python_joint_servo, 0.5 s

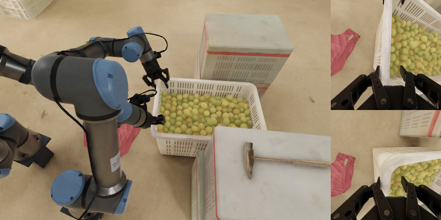R joints -76 -115 -91 -79 66 -1, 609 -179 282, -3 -48 -88, 51 -76 40, 56. L joints -149 -110 -111 -21 105 -81, 411 -288 285, 50 -13 -86, 51 -76 41, 56. Camera 42 -585 1073, 48 32 -82, 56 -83 0
right.servo_j([-1.329, -2.002, -1.597, -1.385, 1.145, -0.011])
right.gripper.move(0.056)
left.servo_j([-2.592, -1.928, -1.942, -0.369, 1.840, -1.406])
left.gripper.move(0.056)

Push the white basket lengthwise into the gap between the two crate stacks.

right.servo_j([-1.339, -2.004, -1.595, -1.383, 1.142, -0.021])
left.servo_j([-2.593, -1.936, -1.926, -0.380, 1.841, -1.408])
